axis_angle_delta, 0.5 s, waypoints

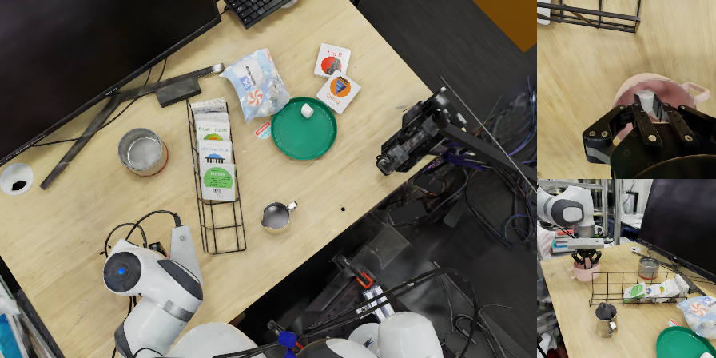R 499 214 69, -1 -1 -100, -87 50 0, 25. Camera 327 44 1170, 14 -15 -98, -71 -71 1

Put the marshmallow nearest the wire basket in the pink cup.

position: 0.5 0.2 -0.4; rotation: -0.07 -0.90 0.43 0.5
